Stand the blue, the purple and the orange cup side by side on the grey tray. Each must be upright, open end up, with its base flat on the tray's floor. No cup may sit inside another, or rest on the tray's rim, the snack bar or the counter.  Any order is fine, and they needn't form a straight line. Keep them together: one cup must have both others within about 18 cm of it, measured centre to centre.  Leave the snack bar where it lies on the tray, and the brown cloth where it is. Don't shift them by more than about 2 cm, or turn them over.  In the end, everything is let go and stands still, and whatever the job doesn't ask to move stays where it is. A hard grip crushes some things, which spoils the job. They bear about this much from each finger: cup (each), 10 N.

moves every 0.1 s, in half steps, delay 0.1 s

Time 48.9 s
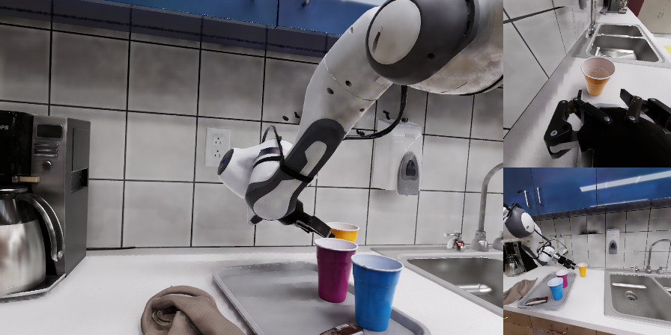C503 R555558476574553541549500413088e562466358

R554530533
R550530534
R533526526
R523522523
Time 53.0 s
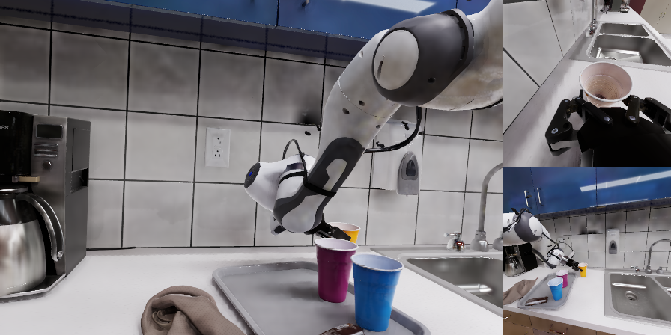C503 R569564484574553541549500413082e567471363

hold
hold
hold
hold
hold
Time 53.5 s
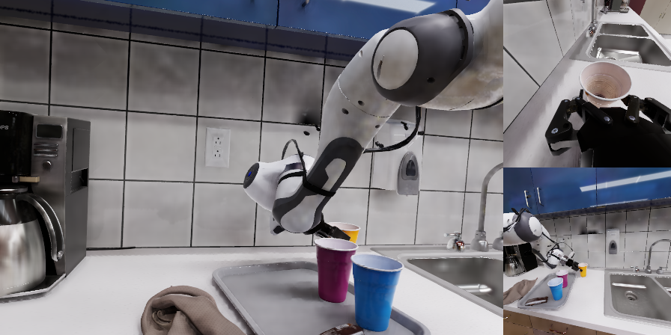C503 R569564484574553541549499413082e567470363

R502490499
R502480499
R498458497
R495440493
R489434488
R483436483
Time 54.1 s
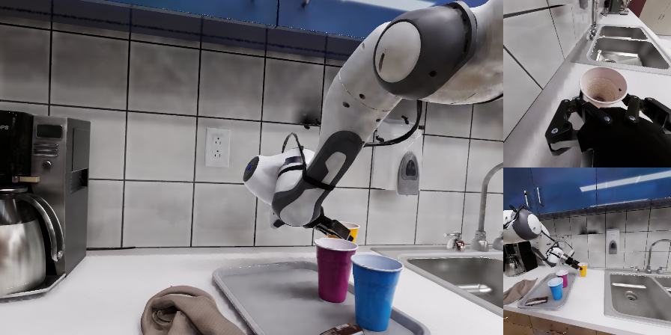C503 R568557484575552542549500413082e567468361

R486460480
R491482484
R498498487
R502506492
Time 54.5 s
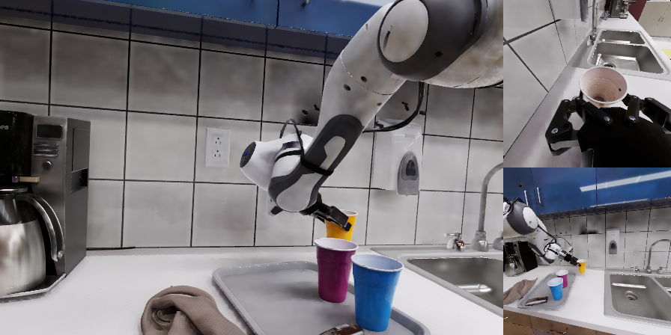C503 R566551483575551542549500413082e567464359

R503508493
R501506494
R499504496
hold
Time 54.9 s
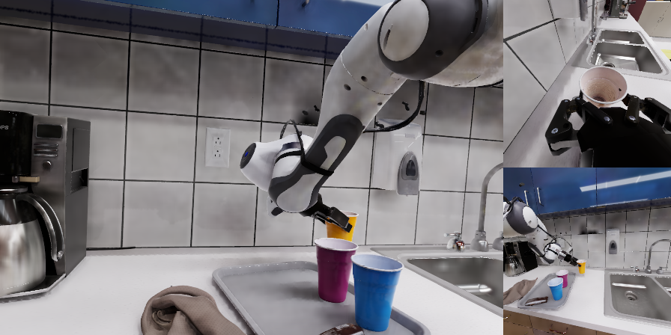C503 R566552482575552542549499413082e567464359

hold
hold
hold
hold
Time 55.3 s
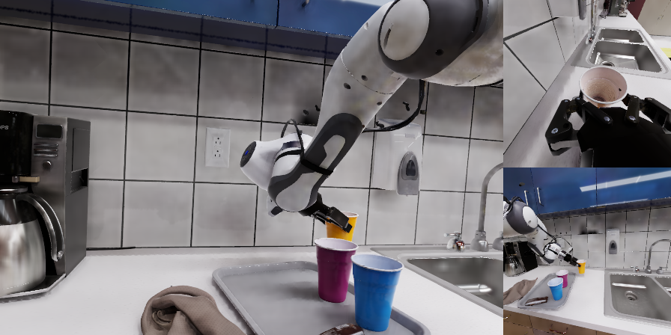C503 R566552482574553541549500413082e567463359

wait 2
R487498492
R475494481
R452490465
R433486452
R435486452
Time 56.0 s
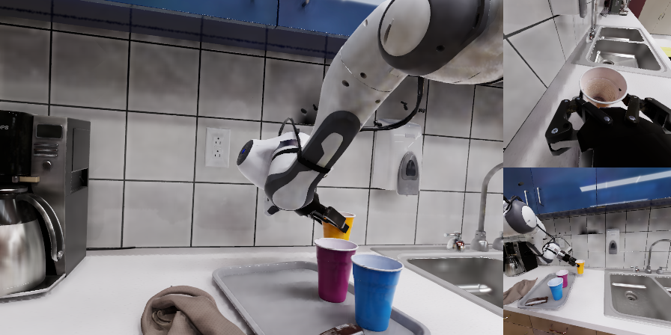C503 R561551479574554541549499413082e565462358

R432490447
R434494446
R433496442
R431502438506504501500
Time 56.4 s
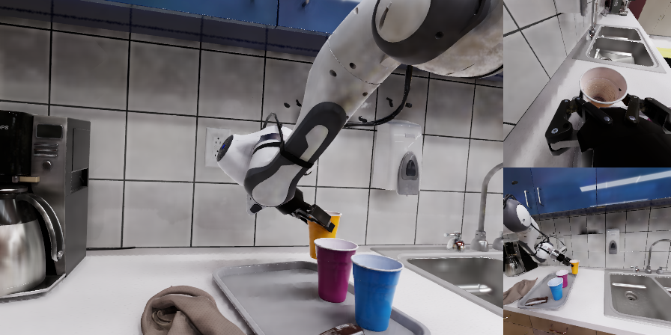C503 R550550471573554541550497414082e561461354

R430504437506504501500
R443506445507504500500
R450514452507504500500
R460520460507504500500
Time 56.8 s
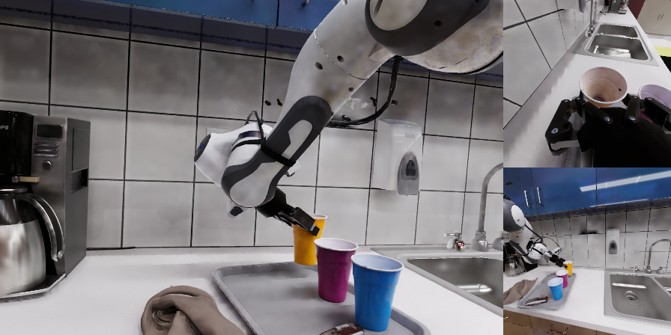C503 R539552462573554541551497414082e558460351

R470522470507504500500
R479526480506504498500
R485530489506504498500
R489534495507506500500
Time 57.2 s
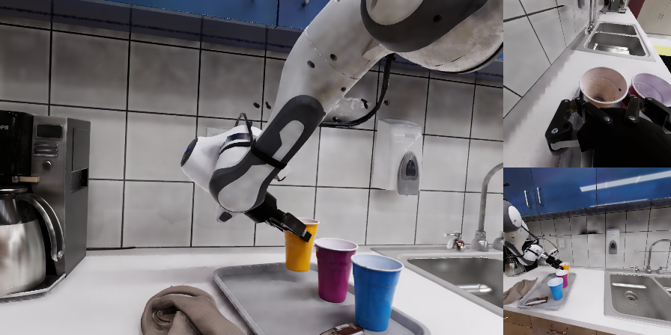C503 R535554458573554541551497414082e556461350

R492534498507506500500
R491530501507504500500
R489528502507504500500
R489528505507504500500
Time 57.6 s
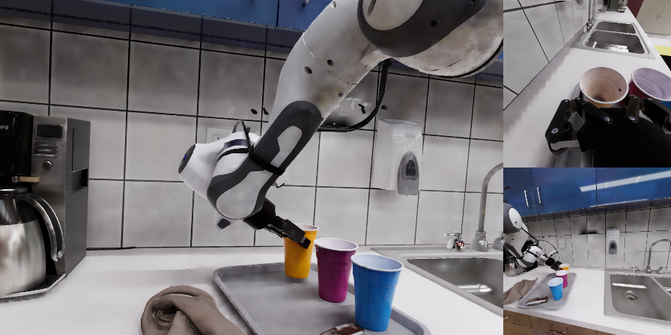C503 R535558456573554541550497414082e555462350

R490528507507504500500
R490528510507504500500
R490522510508504502500
R489516512508502502500
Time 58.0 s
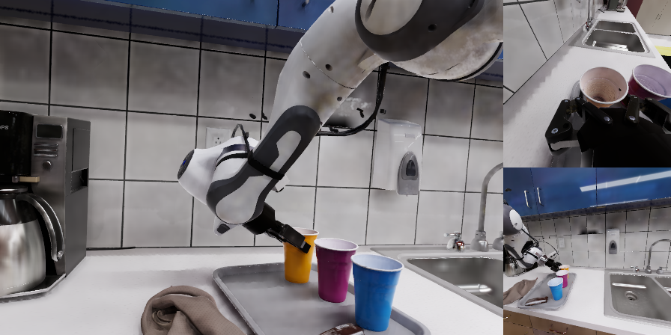C503 R536560455574554540550496413082e554463350

R487512514508502502500
R487512514508502502500
R487512514508502502500
R487512514508502502500
R489510512507502500500
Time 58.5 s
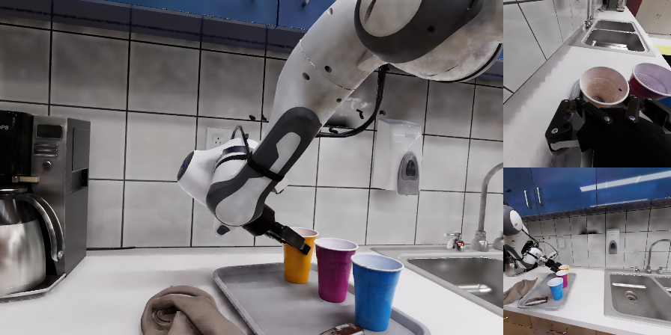C503 R535561455574554540549498413082e554464351

R492508513
R495502511
R501498509
R503494505
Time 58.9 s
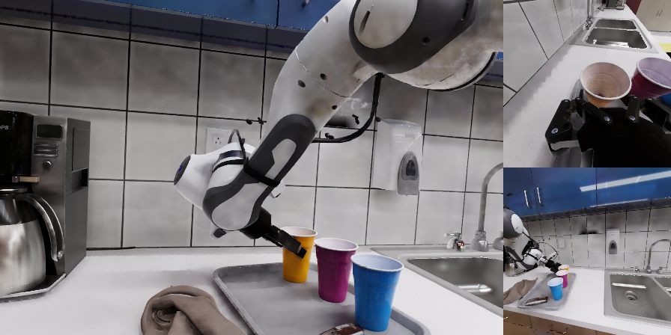C503 R533563457574554541549500413082e553466351

R506492501
R503492498
R503494498
R502496496
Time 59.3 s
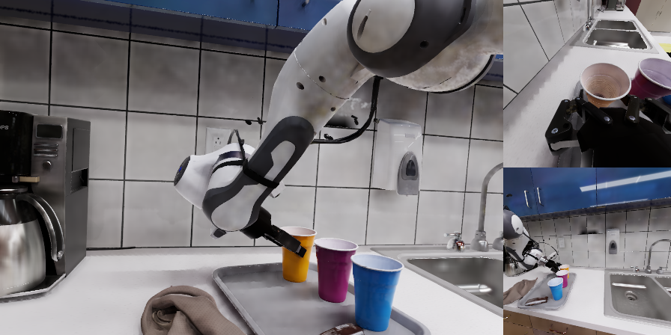C503 R534562457574553541549500413082e553467351

R503498498
hold
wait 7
R502498499498498501506
R502498499498498501506
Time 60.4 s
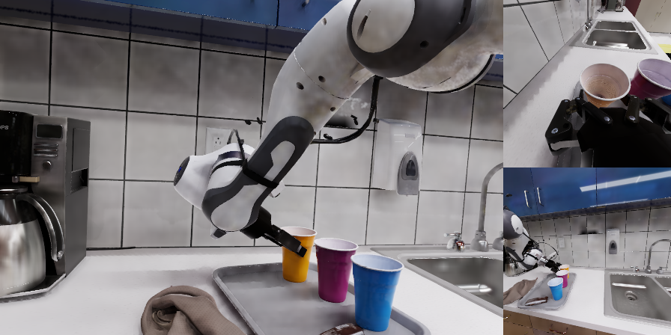C503 R534562457574553541549500413083e553467351

hold
hold
hold
hold
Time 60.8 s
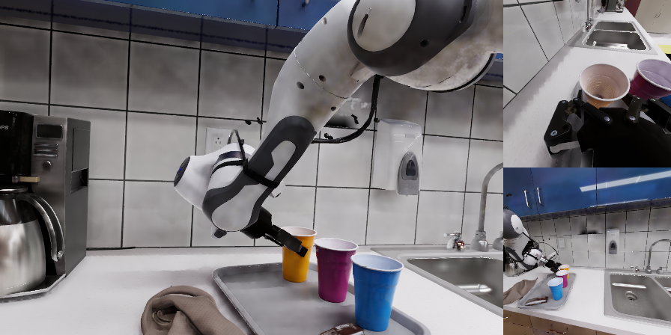C503 R534562457575552541549500413088e553466351

hold
R498502501
R498504501
R498504501
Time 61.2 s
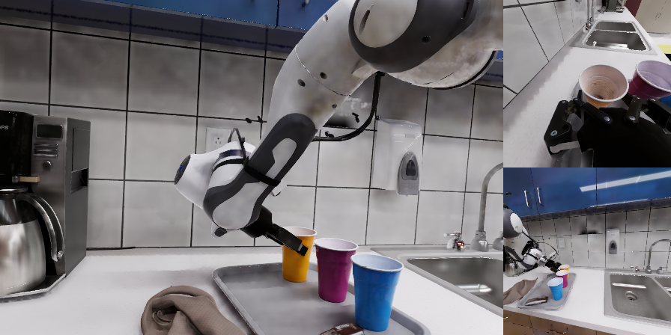C503 R534561457574553542549499413088e553466351

R487498495
R471494486
R450478474
R431466463
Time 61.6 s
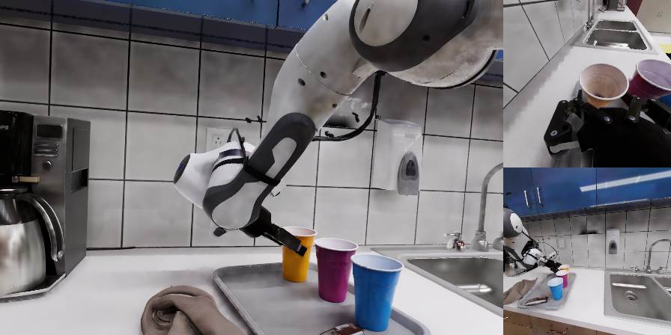C503 R532561456573554542550500414088e552465350

R440466466
R440452462
R440442459499508498500
R446430460499508498500
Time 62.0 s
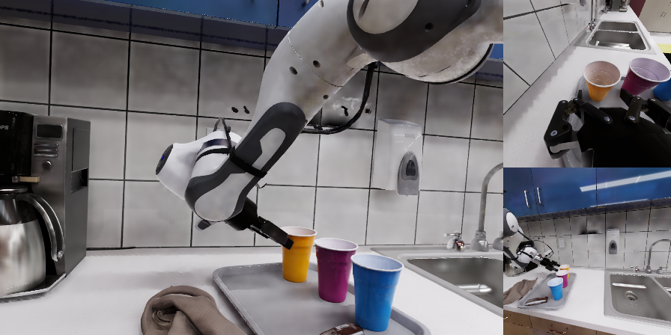C503 R523555452572553545552501415088e550464347

R448424460497508499500
R462432466496508501500
R472444470496508501500
R485468479496508501500
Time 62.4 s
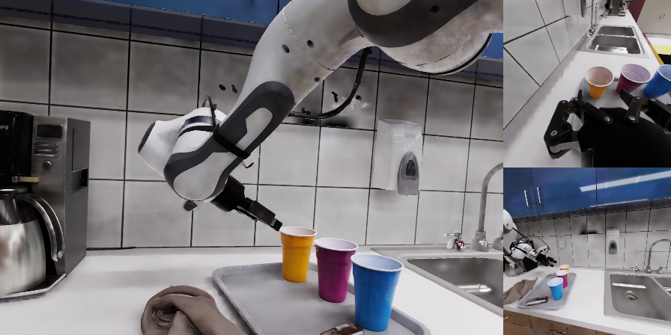C503 R517543449572552545552502415088e549461344

R492486481496508501500
R495500482494508499500
R495506482494508499500
R495506482496508501500
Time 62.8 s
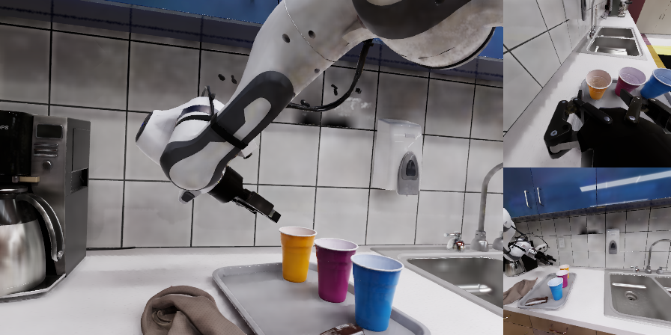C503 R516541449572552545552501415088e549460344

R493506483496508501500
R492504488497508499500
R491504494
R493506500
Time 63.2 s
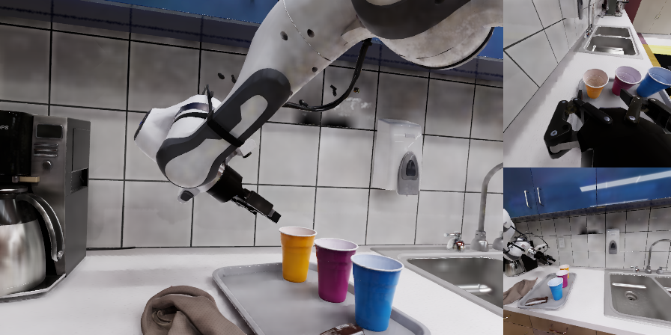C503 R516541446574553542549500413088e549461344

R496508505
R501506504
R503502505
R502498503
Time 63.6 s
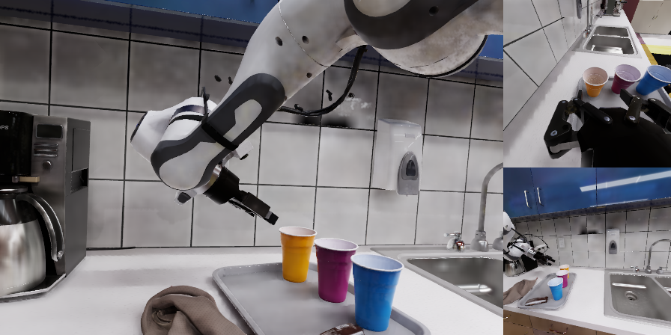C503 R515542446574553541549499413088e548463344

R502496503
R504496502
R503496501
hold
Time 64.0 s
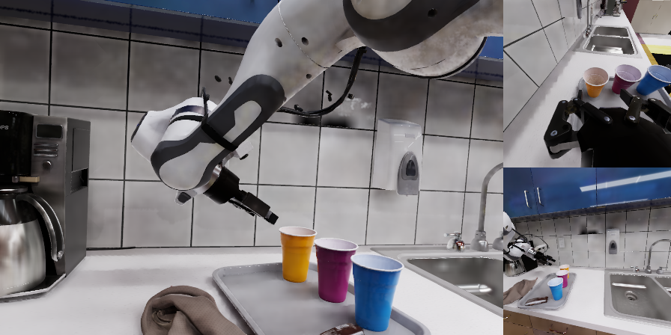C503 R515542447574553541548500413088e548463344

hold
hold
hold
hold
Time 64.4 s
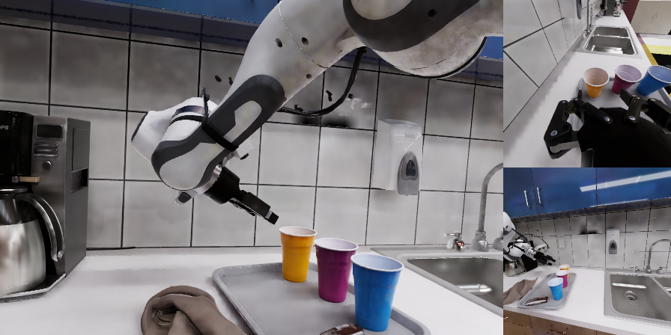C503 R515542447574553541548500413088e548463344

hold
hold
hold
hold
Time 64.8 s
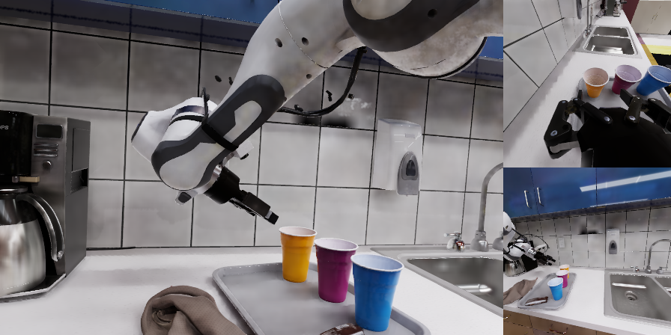C503 R515542447574553541548500413088e548463344

hold
hold
hold
hold
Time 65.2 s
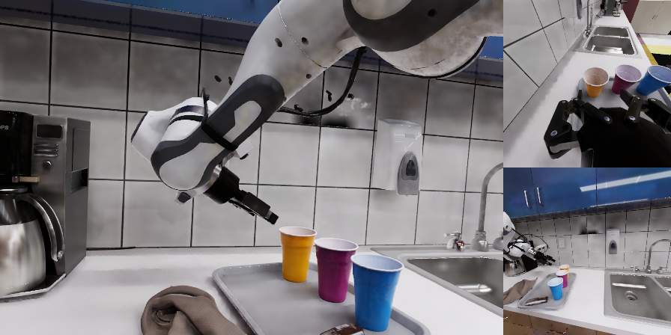C503 R515542447574553541549500413088e548463344

done
